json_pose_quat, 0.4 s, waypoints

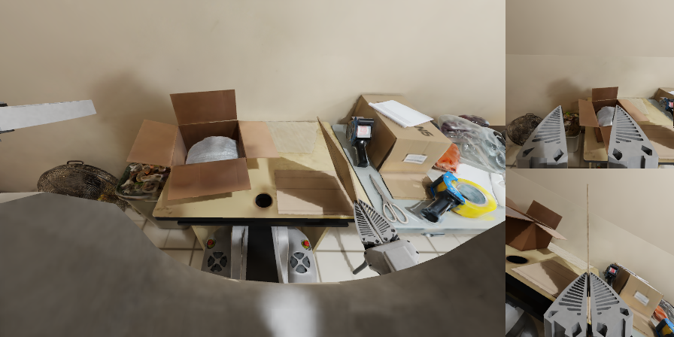R 50 -267 114, 99 12 -2, 11 -87 49, 3. L 15 338 416, 94 1 -35, 2 -100 2, 119. Base. Head 0 45. Camera -240 24 550, 70 1 -71, 1 -100 0
{"right": {"position": [0.050, -0.267, 0.114], "rotation": [0.138, 0.678, 0.219, 0.688], "gripper": 0.003}, "left": {"position": [0.015, 0.338, 0.416], "rotation": [0.000, 0.821, 0.013, 0.571], "gripper": 0.119}, "base": [0.000, 0.000, 0.000], "head": [0.000, 0.790]}

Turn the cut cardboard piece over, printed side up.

{"right": {"position": [0.048, -0.236, 0.127], "rotation": [-0.036, 0.711, 0.060, 0.699], "gripper": 0.000}, "base": [0.000, 0.000, -0.001]}
